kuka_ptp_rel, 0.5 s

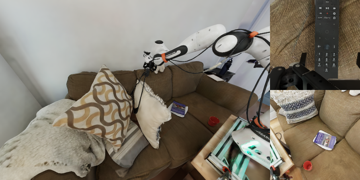R joints -1 57 8 -64 -26 141 -117, 864 30 420, 39 -15 -91, -66 -73 -16, 82. Camera 147 671 796, 69 -45 -57, -52 -85 5

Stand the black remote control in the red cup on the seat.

PTP_REL {A1 0.32, A2 5.72, A3 0.50, A4 7.60, A5 0.37, A6 -2.50, A7 -1.41}
GRIP(74.1)
